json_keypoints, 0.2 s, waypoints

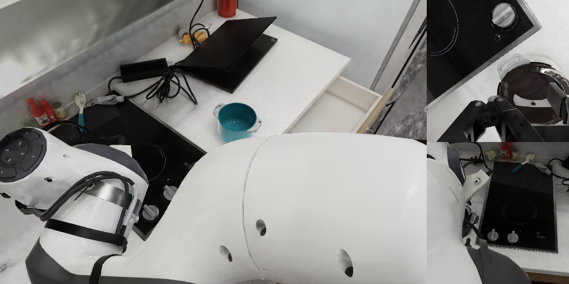R 589 138 143, 17 -13 -98, -78 59 -21, 50. Camera 232 193 767, 39 -46 -80, -76 -65 0
{"arm": {"points": [568.9, 153.4, 260.7, 616.1, 117.1, 150.8, 561.7, 158.6, 136.1]}}

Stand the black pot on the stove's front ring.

{"arm": {"points": [580.9, 193.6, 257.6, 625.1, 172.9, 142.6, 561.3, 199.7, 134.4]}}
